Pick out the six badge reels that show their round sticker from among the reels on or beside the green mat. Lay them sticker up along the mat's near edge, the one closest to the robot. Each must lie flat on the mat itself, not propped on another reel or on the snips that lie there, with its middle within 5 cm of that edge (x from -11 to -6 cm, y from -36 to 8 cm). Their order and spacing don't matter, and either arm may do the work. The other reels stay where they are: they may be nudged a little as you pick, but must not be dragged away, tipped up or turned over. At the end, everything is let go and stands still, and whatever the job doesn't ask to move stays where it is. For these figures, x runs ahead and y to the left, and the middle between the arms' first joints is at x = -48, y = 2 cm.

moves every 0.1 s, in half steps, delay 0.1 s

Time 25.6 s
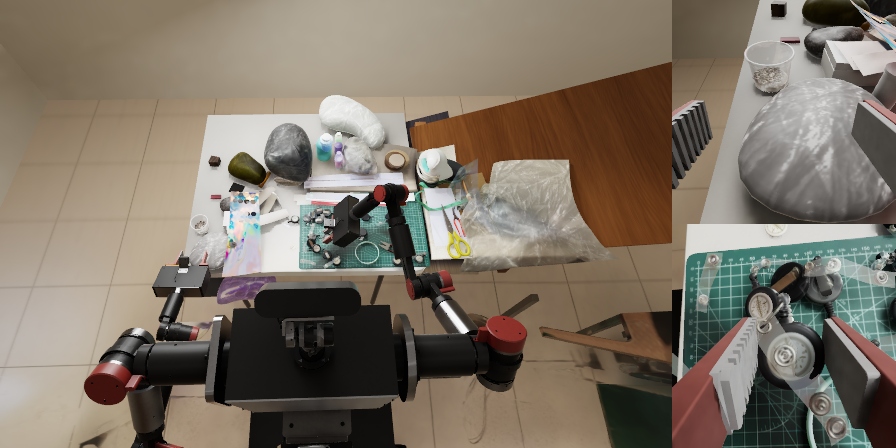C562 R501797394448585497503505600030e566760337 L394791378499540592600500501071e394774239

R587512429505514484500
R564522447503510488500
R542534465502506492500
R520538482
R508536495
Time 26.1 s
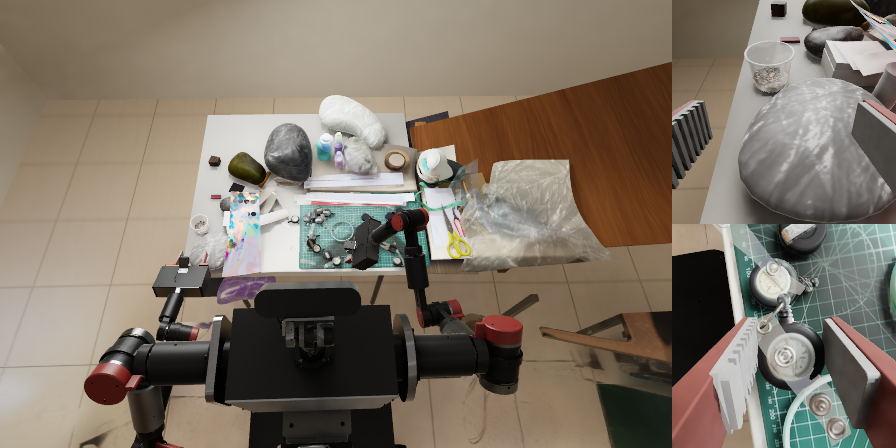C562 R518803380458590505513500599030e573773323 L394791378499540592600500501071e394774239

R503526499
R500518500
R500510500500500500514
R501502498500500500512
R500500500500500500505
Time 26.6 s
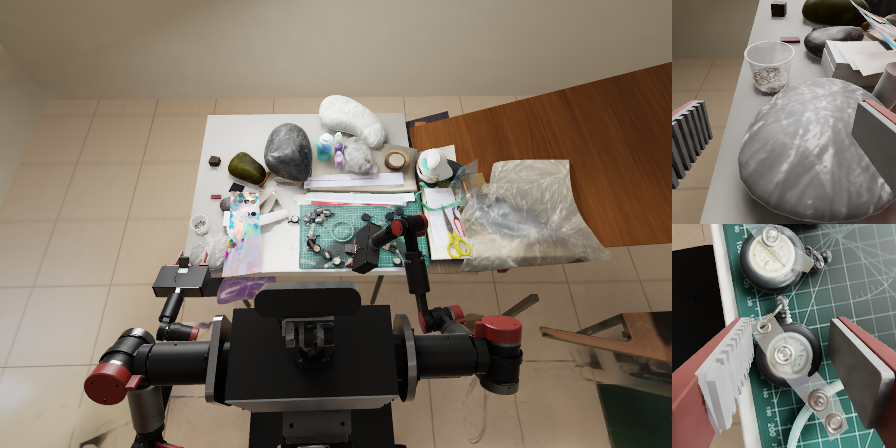C562 R519808380458590506514500599039e575775320 L394791378499540592600500501071e394774239

hold
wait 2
R500488500
R500474500
R491460504499506497500
R481450508500510493500
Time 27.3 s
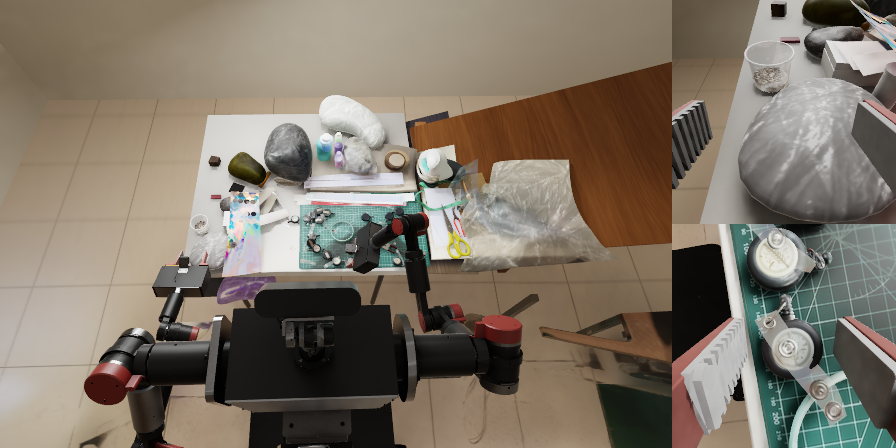C562 R519805380459591505515501599042e573773321 L394791378499540592600500501071e394774239

R449462523498520485500
R419480533494530478500
R403486537494532475500
R398490542492534474500
R420504532494522483500
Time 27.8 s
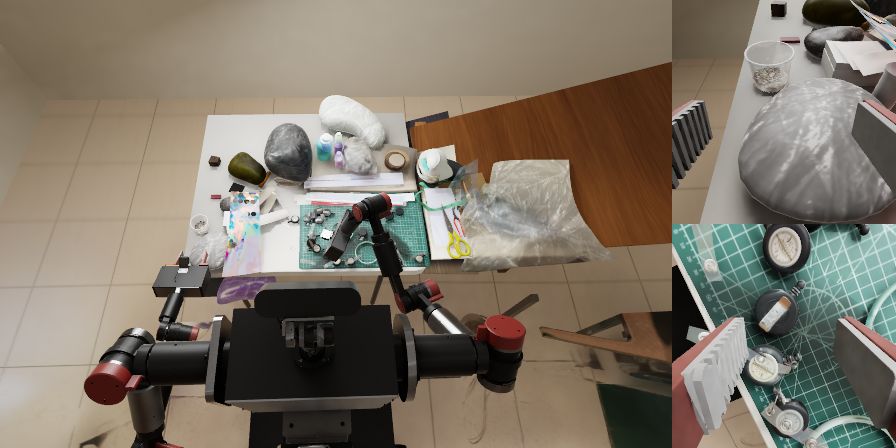C562 R501798387478597508540501592042e556761331 L394791378499540592600500501071e394774239

R445514521498510492500
R475520511
R495520501
R498512499
hold
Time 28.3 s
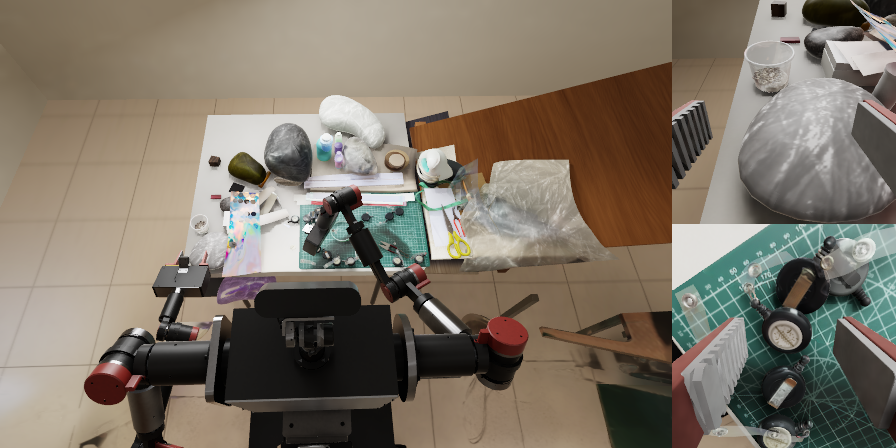C562 R491802391484598508547500588042e547751335 L394791378499540592600500501071e394774239

hold
hold
R501512498
R504526498
R504528498
R501524498
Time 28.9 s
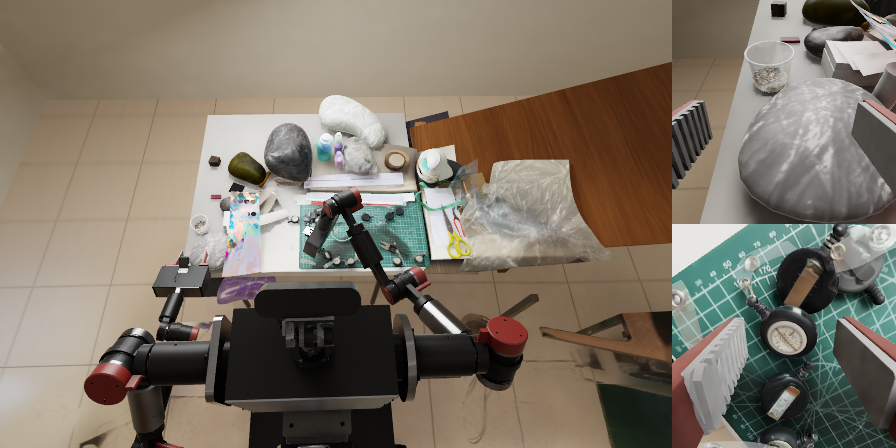C562 R491805391484598508547500588042e547752334 L394791378499540592600500501071e394774239

R500520500
R500518500
R500510500500500500482
R500502500500498500482
R500500500500498500491
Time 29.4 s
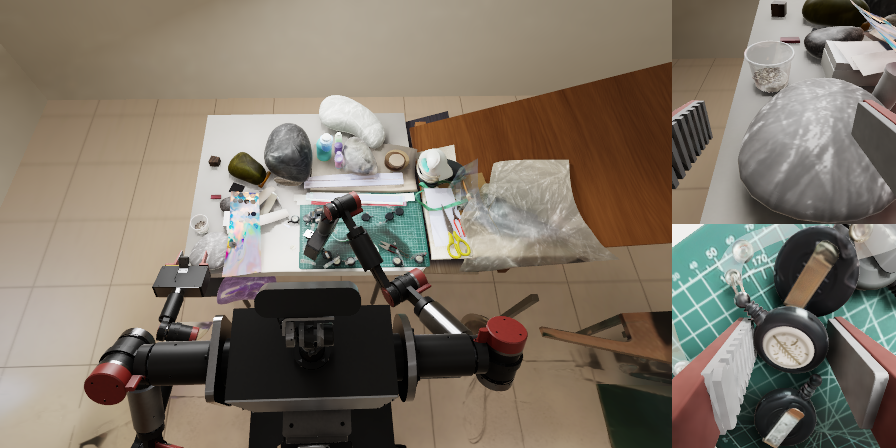C562 R491809391484598508547500588032e548753333 L394791378499540592600500501071e394774239

R500500500500500500494
R500500500500500500494
R500500500500500500494
R500488500500500500504
R502478501
R504464498
R505448499
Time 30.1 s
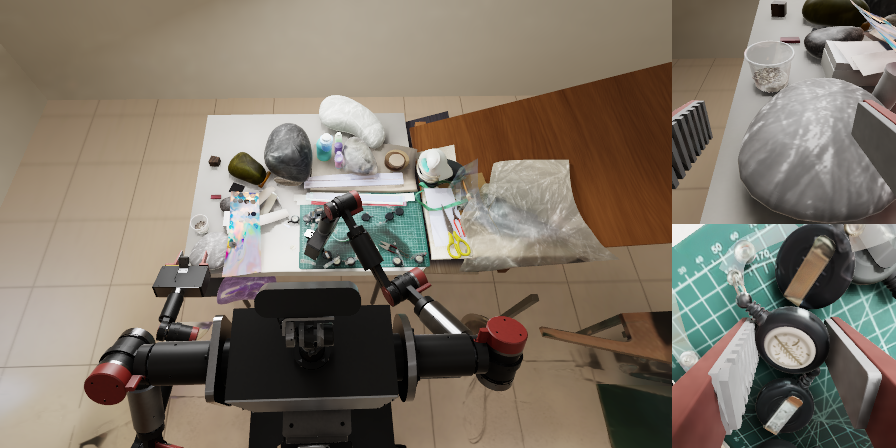C562 R492807391485599507547500588030e548753334 L394791378499540592600500501071e394774239

R535464493497498498500
R565482488495498497500
R598494484493498496500
R618502478491496492500
R627504476489494491500
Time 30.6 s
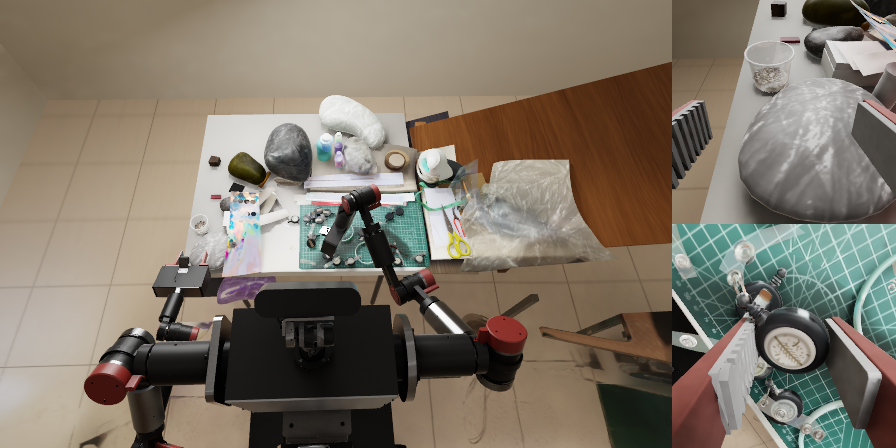C562 R509799388488599503544502590030e555757335 L394791378499540592600500501071e394774239

R627502476489494491500
R626504477491496492500
R626504477491496492500
R603512480491496495500
R579520484495498497500
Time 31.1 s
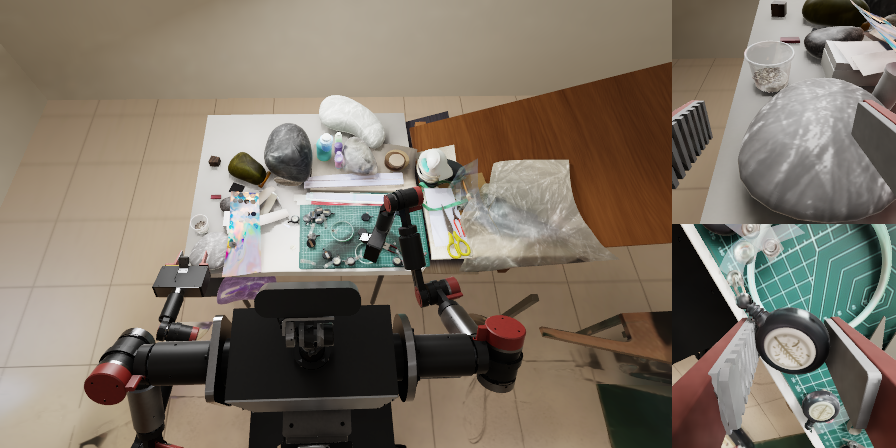C562 R542800382495600493540508591030e572765335 L394791378499540592600500501071e394774239

R545532492
R515540498
R503530499
R500520500
R500510500500500500514
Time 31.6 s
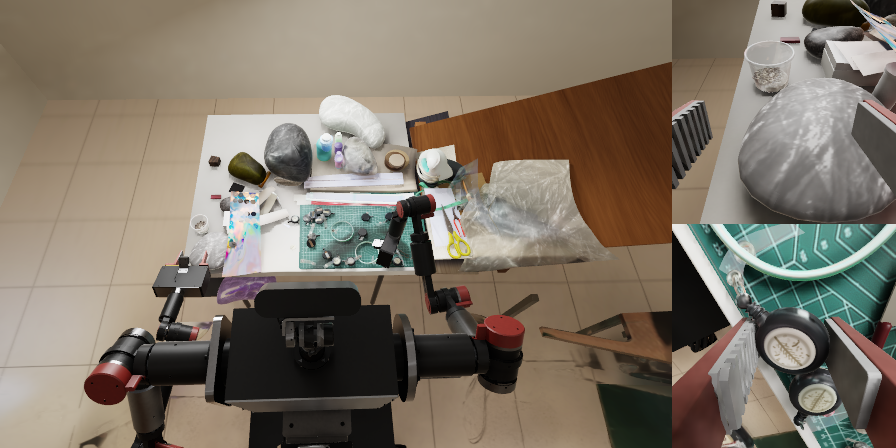C562 R550808380496600492539509591030e579769332 L394791378499540592600500501071e394774239

R501502498500500500511
hold
hold
hold
hold
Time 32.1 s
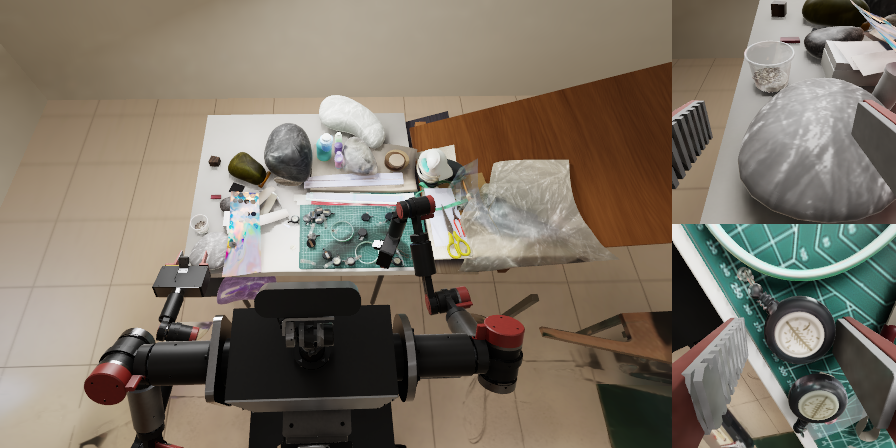C562 R551809380496600492540509591042e579769331 L394791378499540592600500501071e395774240

R500488500 L512496507
R500474500 L522492513
R494454499506518506529 L548480529497504501500
R490436497511536513528 L570472542493506500500
R481442489516550519519 L586464551481518500500
R473454484521560520507 L597462556468530502500
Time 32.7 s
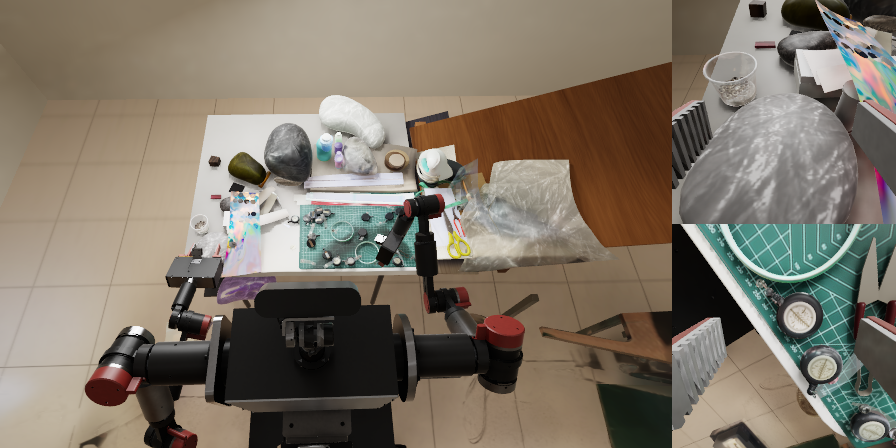C562 R549798379489599500556507583067e577769330 L407787385503546589600500497071e399779254

R468464479525560517500 L600466560464540506500
R465470477527560514500 L600470560459544510500e466476752
R462470475528560512500 L597478560457544517472
R461468472530560509500 L592488557458546519472
R466472475521542503500 L593500555459546522482
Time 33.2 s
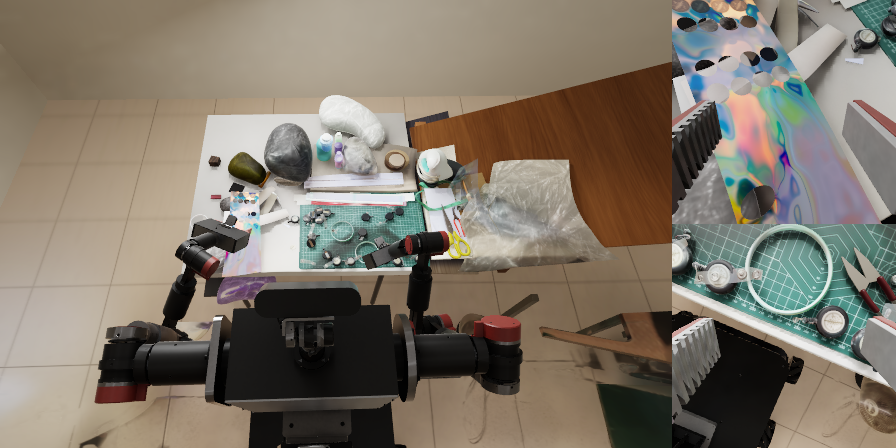C562 R541788374485593533593501537070e566775313 L434783399526577558591501459055e394776312

R473478479513526501500 L593506555462546524494
R485490491506514501500 L595520555466542526500
R495498497 L595530555469540528500
L595534555477534523500
L593536555484524519500
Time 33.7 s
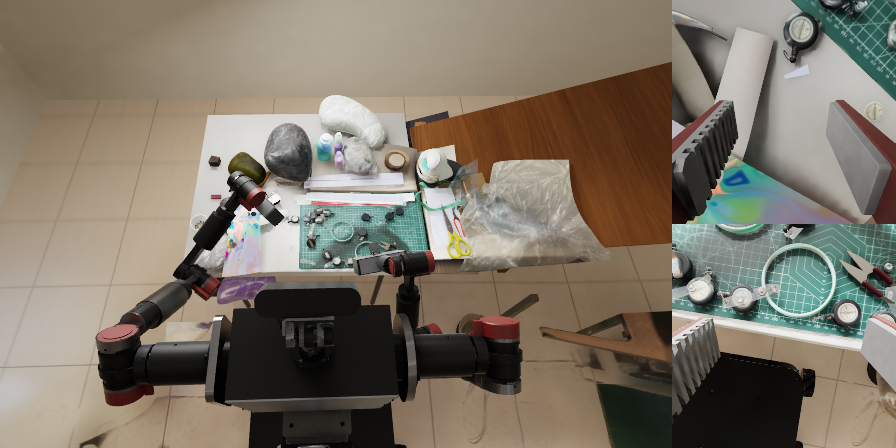C562 R536784370491589544598500520070e559776304 L459791413519597517567500425045e409748346

L568542538494512510500
L547544526
L522536513
L507520504
L503510502
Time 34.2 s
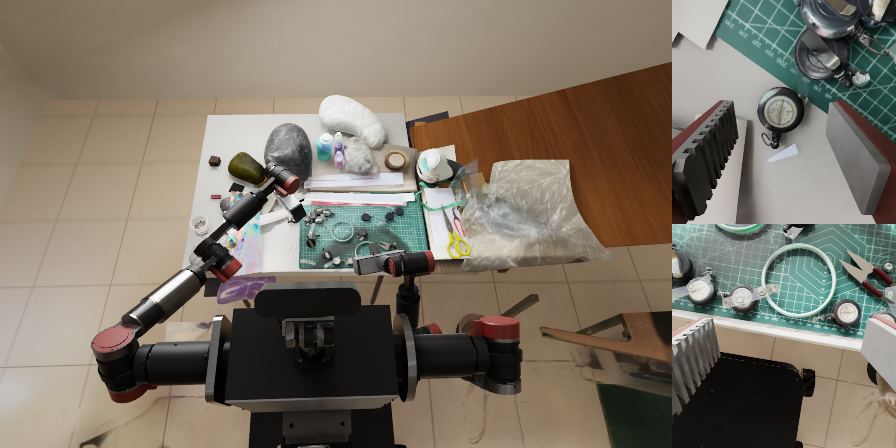C562 R536784370491589544598500520070e559776304 L473802421514598510560500420045e426730352

hold
hold
hold
hold
L497514498
L494526499
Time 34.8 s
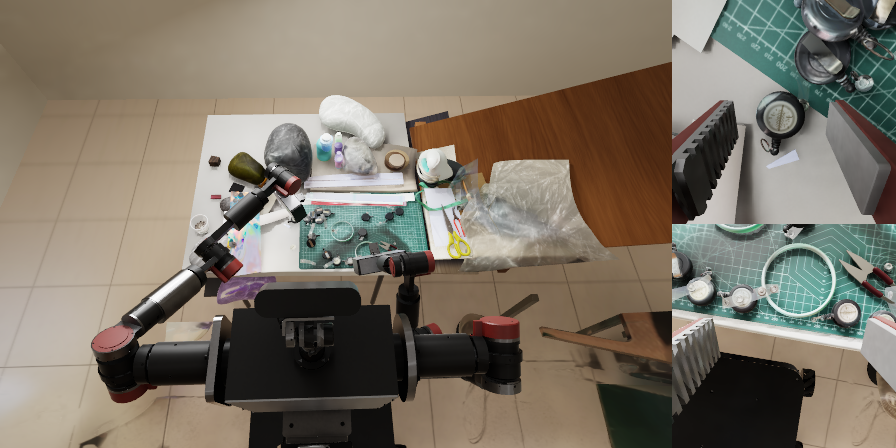C562 R536784370491589544598500520070e559776304 L473803421514598510560500420045e427729352

L497528498
L498526499
L500524500
L500518500
L500508500500500500480
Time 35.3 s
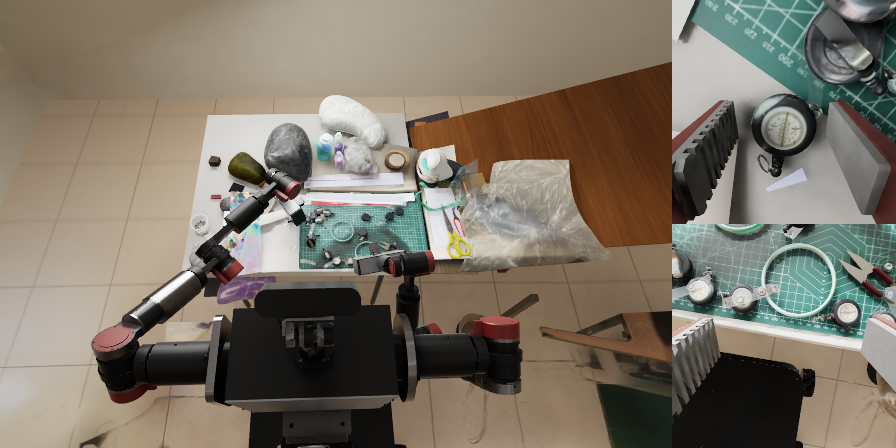C562 R536784370491589544598500520070e559776304 L472809421514598510560500420045e427731352

L500502500500500500480
L500502500500500500488
L500500500500500500494
L500500500500500500494
L500502500500500500494
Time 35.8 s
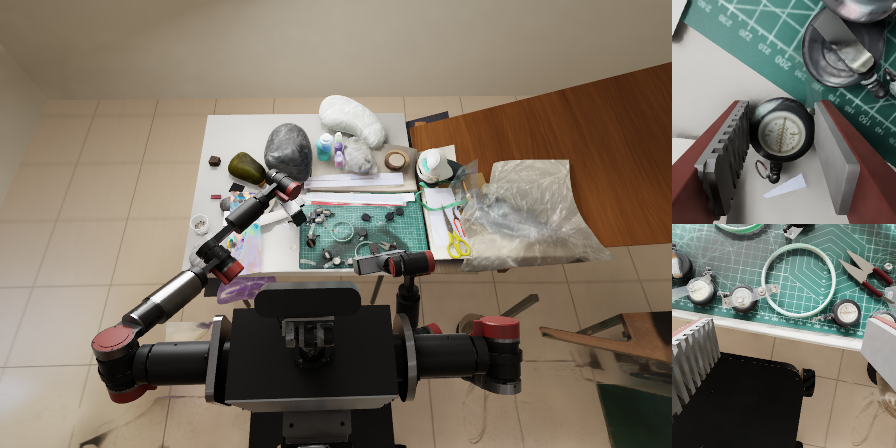C562 R536784370491589544598500520070e559776304 L473810421515598511560500420031e427731352

L500490500500500500504
L500480500
L500468500
L500458500
L505456487
L513458475
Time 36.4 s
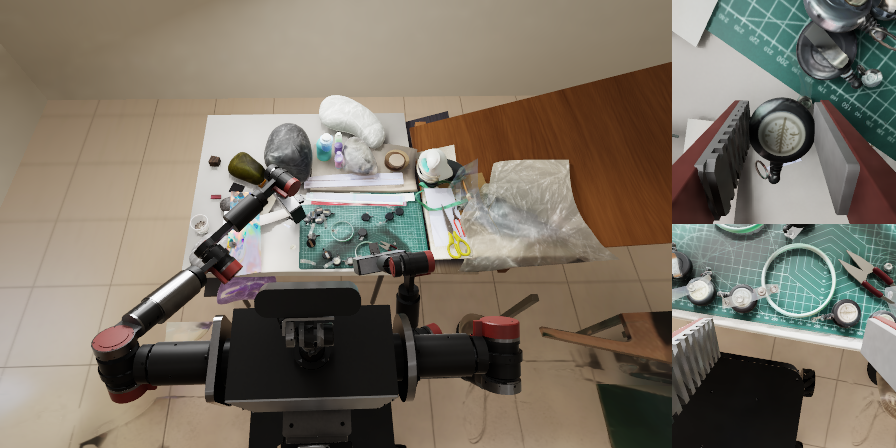C562 R536784370491589544598500520070e559776304 L473802420514598511560500420031e426732351

L527482446
L540500421501500498500
L548508405
L551510400501502498500
L551508400
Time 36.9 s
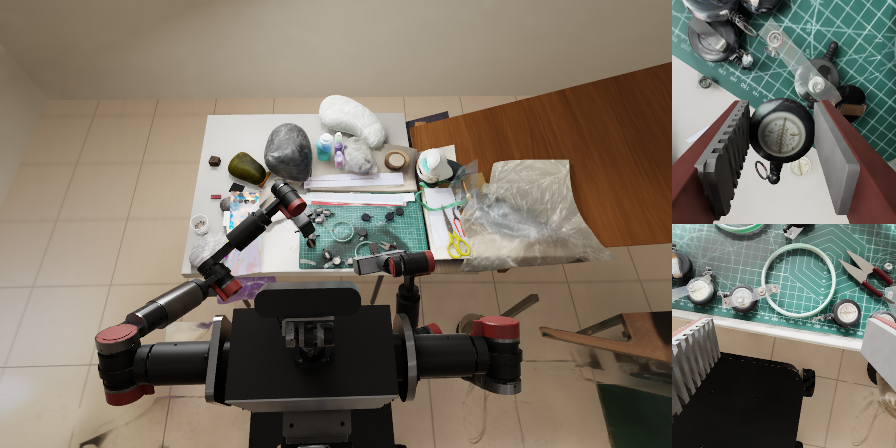C562 R536784370491589544598500520070e559776304 L482798402515598512560500420031e426746344

L549508403499500497500
L537520431
L523532453
L512528477
L504522493e509514482
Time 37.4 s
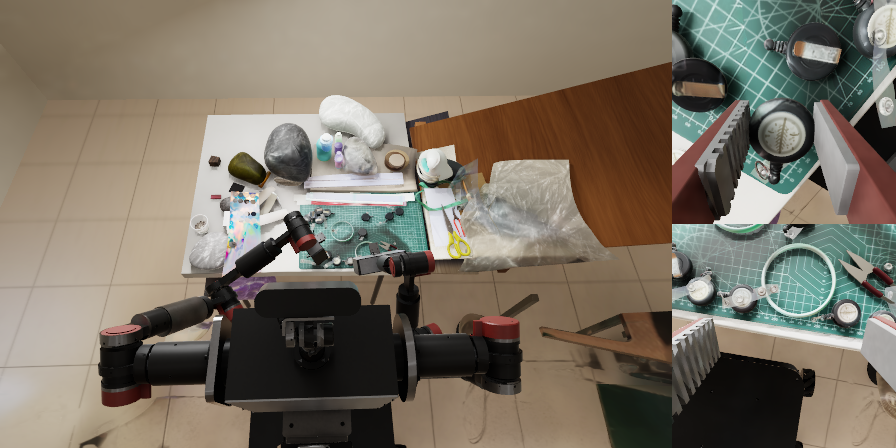C562 R536784370491589544598500520070e559776304 L492803383517598511560499420030e429757334

L500510500e508508486
hold
hold
hold
L502510501
L502518504
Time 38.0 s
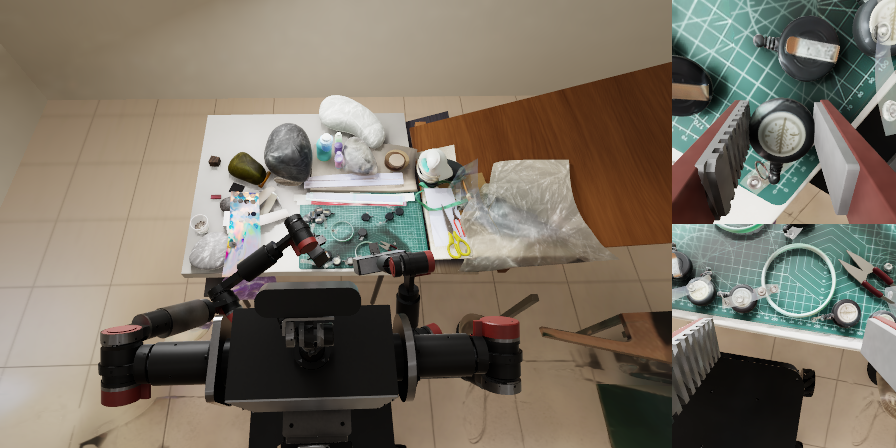C562 R536784370491589544598500520070e559776304 L492805383517598512560499420030e430759332

L500518504
L499516502
L500510500500500500514
L500502500500500500510
hold
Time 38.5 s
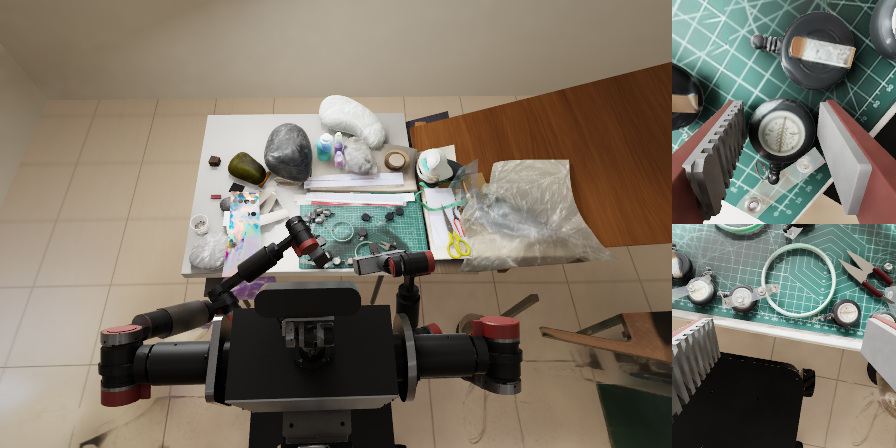C562 R536784370491589544598500520070e559776304 L492809383517598512560499420039e430760331

hold
hold
hold
L500490500
L500478500
L498458499503498499500
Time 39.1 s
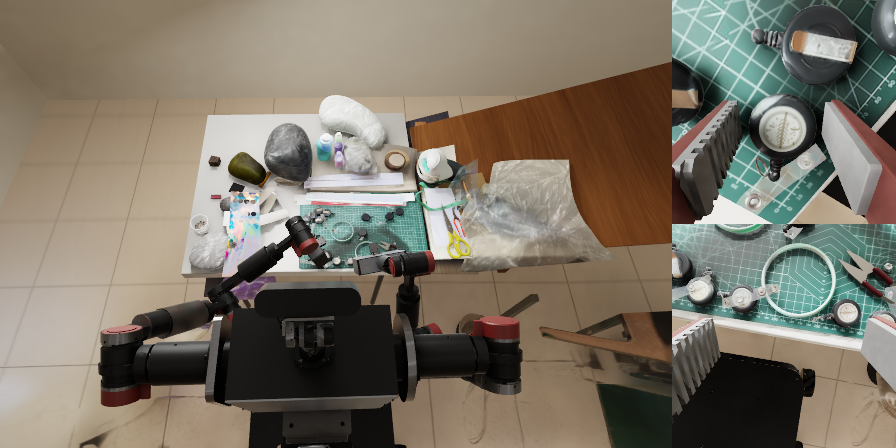C562 R536784370491589544598500520070e559776304 L492808383516598512560499420041e429760331

L495440497504496498500
L471438490510488487530
L449438481517480480530
L425448469523472477520
L409454464527466474508e443576412
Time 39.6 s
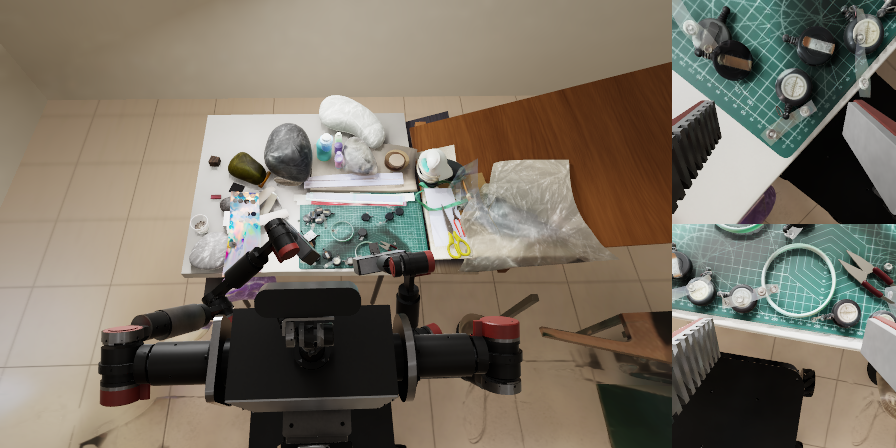C562 R536784370491589544598500520070e559776304 L484791381526593525569500428066e424765327

L414462465524470479500e457562416
L426466467519476484500
L450476479512486491500
L469488486505494496500
L485494493e507508481
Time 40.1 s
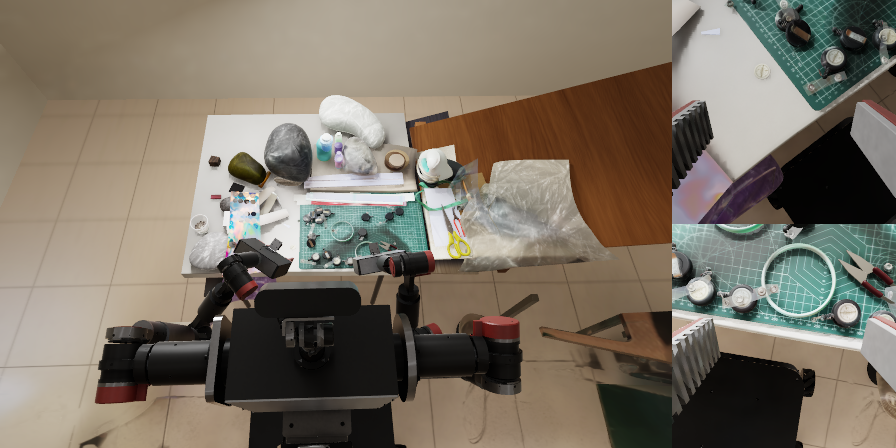C562 R536784370491589544598500520070e559776304 L466782373531582547583500444070e413777312

Le514504485
hold
hold
hold
hold
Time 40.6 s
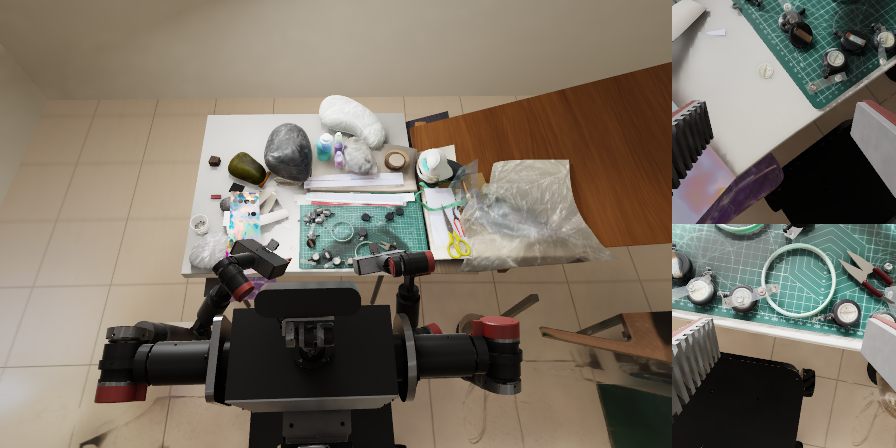C562 R536784370491589544598500520070e559776304 L465781373532582548584499445070e414778310

hold
hold
hold
hold
hold
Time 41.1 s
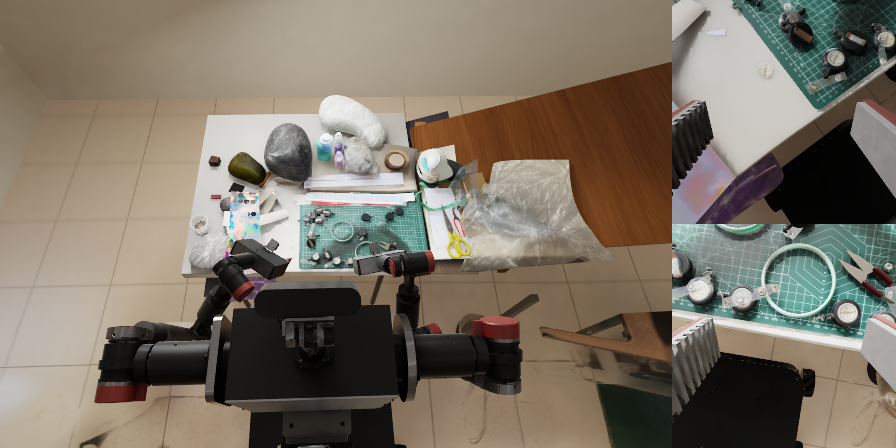C562 R536784370491589544598500520070e559776304 L465781373532582548584499445070e414778310

hold
hold
hold
hold
hold
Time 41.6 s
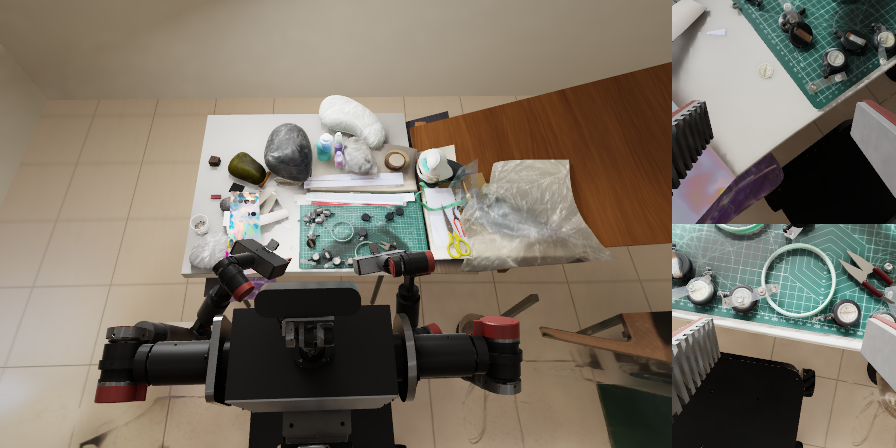C562 R536784370491589544598500520070e559776304 L465781373532582548584499445070e414778310

done
